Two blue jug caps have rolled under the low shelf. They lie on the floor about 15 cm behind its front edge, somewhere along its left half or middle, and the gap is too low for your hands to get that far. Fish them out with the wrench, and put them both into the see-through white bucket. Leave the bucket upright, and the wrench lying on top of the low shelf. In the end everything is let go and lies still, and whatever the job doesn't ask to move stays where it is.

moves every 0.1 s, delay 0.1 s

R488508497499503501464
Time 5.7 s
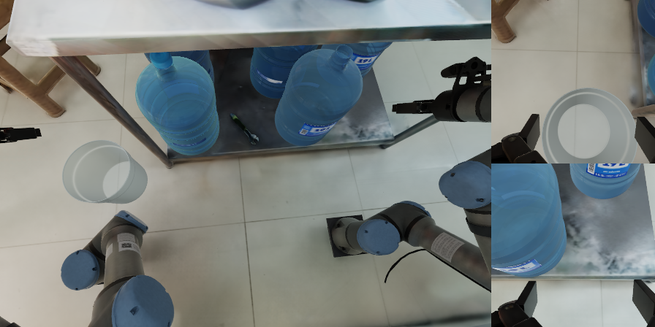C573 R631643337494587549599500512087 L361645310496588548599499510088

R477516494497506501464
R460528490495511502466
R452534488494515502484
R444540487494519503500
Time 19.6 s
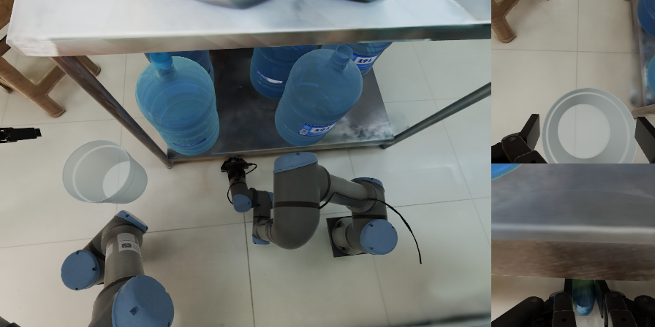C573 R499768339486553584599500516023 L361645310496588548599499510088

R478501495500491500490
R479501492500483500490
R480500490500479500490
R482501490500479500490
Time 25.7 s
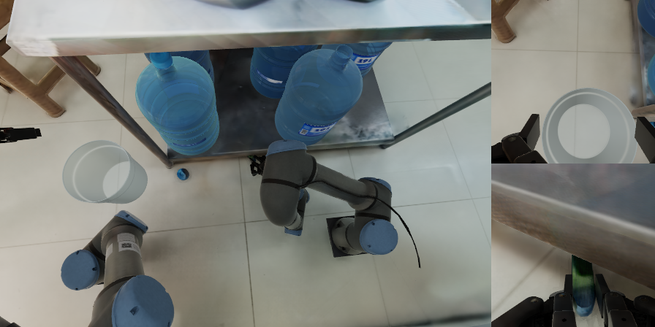C573 R524768336446553565577500563023 L361645310496588548599499510088

R489500490500479500490
R488501483500483500490
R487500477500487500490
R484499468501493501490
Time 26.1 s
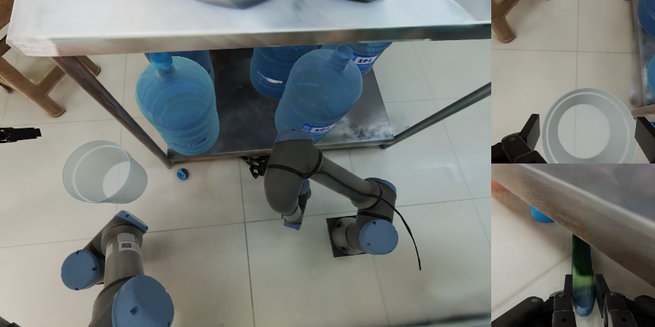C573 R520768331432553550560500580023 L361645310496588548599499510088

R485500463
R484501460
R484501461
R486501466
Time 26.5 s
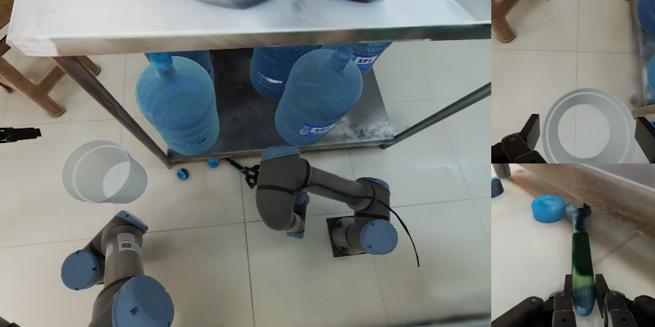C573 R514768318430553548556500583023 L361645310496588548599499510088

R489500471
R495501484
R498501493
hold
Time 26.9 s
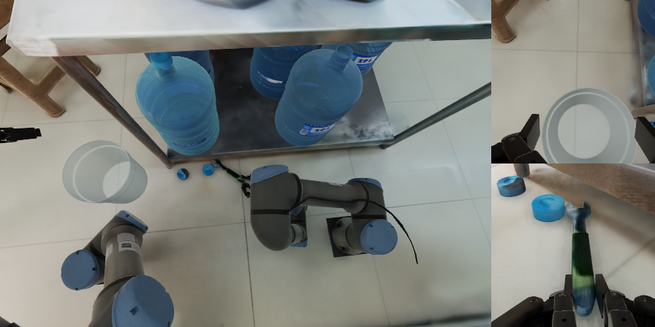C573 R510768309429553548556500583023 L361645310496588548599499510088

hold
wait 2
R501501500499500500517
R501501500499500500517
R491502507498500497517
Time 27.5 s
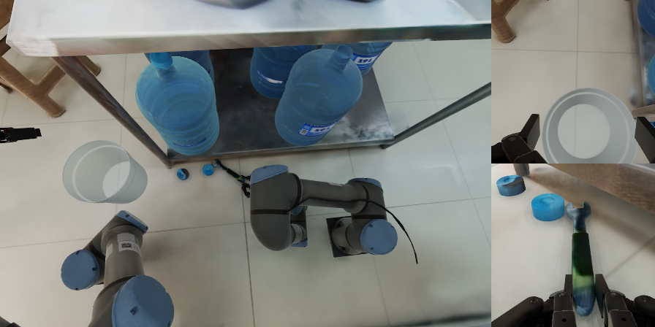C573 R510768309430553547556500583027 L361645310496588548599499510088

R481503513497500495508
R473501518496500494500
R473502518496500494500
R475500517496500494500
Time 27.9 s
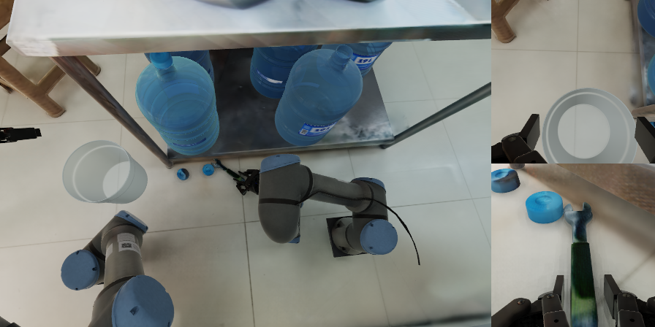C573 R504770313433559545556500583039 L361645310496588548599499510088

R477500515496500495500
R486498509498500498460
R494497504499500500460
R499497500500500500462
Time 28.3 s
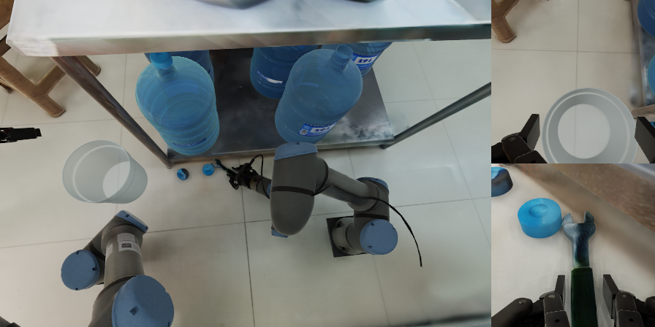C573 R497770318437565543556500583030 L361645310496588548599499510088

R500498500500500500477
R512494496500500500477
R525489492499499500477
R536481481498494498490
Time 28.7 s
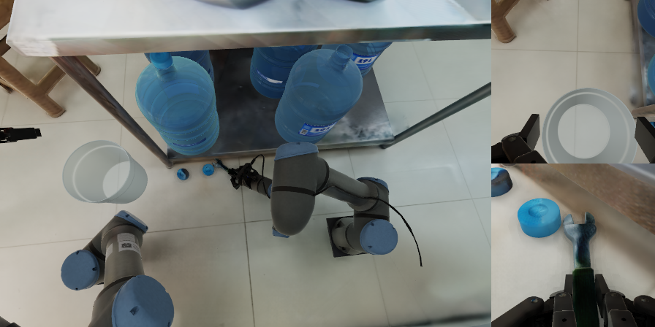C573 R500769317437565543556500583023 L361645310496588548599499510088

R536476472496490497490
R530462476498488498490
R522453485499489500490
R515442505501493504490
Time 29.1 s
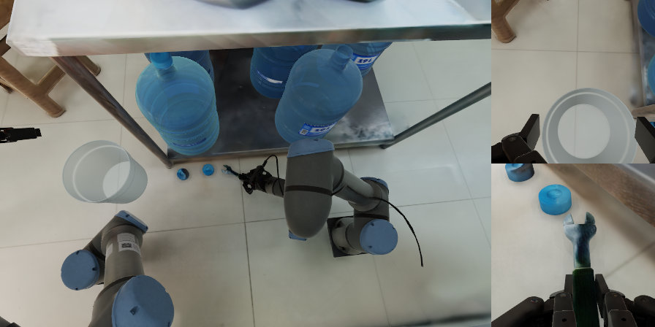C573 R512759309435568533546501589023 L361645310496588548599499510088

R513441517502496505490
R509448540502501505490
R508459553502503503490
R506474568501507502490
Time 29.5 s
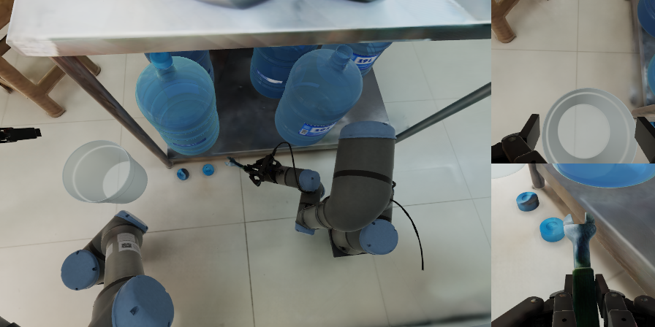C573 R517740317431564532543501591023 L361645310496588548599499510088

R505482572501508501490
R504496571500509500490
R503502567500508499490
R502516551500506499490
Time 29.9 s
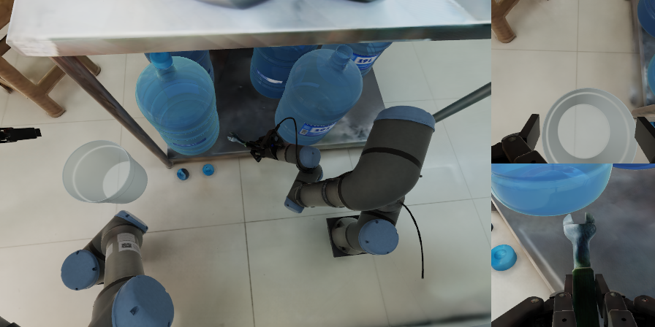C573 R519735343434564540552500586023 L361645310496588548599499510088

R502523539500505499490
R501525519
R500520510
R500511502500500500522
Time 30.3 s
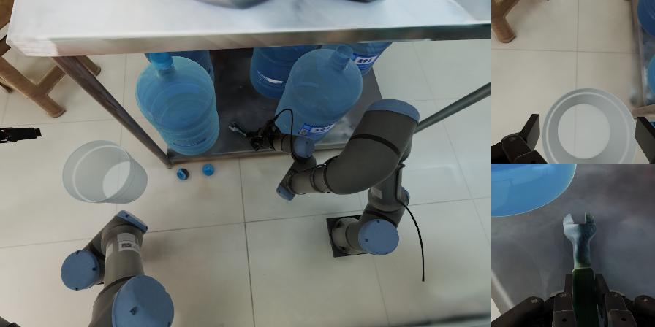C573 R519743355437565543556500583023 L361645310496588548599499510088

R500504502500500500522
R500498501500500501522
R499498501500500501513
R499498501
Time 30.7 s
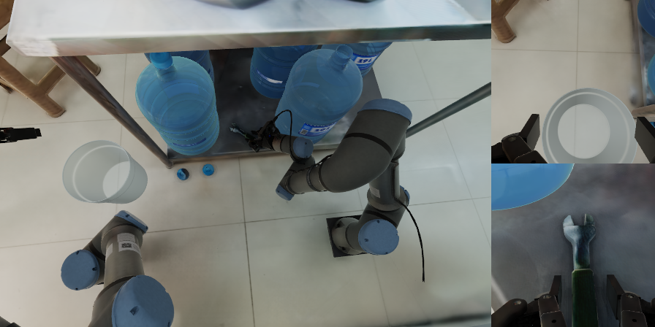C573 R519745356437565543556500583044 L361645310496588548599499510088

hold
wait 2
R507487494 L512510500500499500500
R515474488500501499500 L525520501501498501500
R521457475498503497500 L543534501501497501500
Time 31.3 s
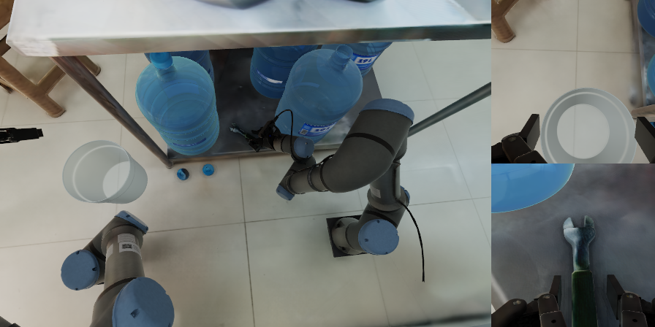C573 R521742355437565543557500582045 L363647310496588548599499511087

R522449467496504494500 L551541501502497501500
R521445458494506492500 L558547499502497500500
R521446455493507490500 L558548499502497501500
R519452456492508491500 L558549498501497501490
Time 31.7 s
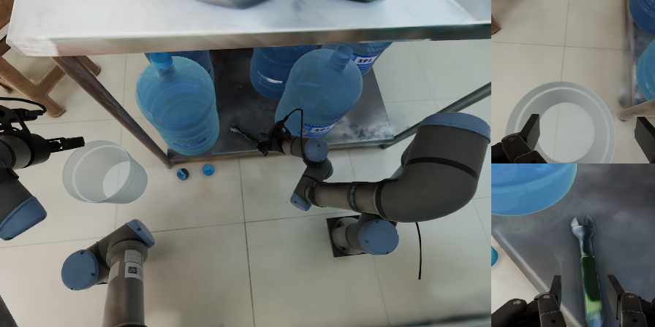C573 R529725343445572543561500579045 L382662311493587549599500515087

R519456460493508492500 L557549497501497500490
R516466467494507494500 L556551497501497500490
R513471471496505495500 L556551497502498500500
R507484484497503498500 L556552498501498500500
